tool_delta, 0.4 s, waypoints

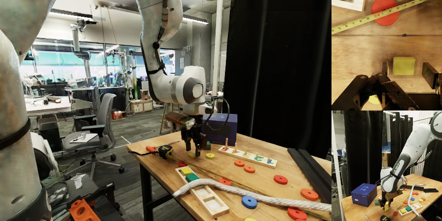R 105 313 635, -2 100 1, -54 -2 84, 51. Camera 338, 0 21 98, 100 2 0

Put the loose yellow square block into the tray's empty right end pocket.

R499499507501499501501
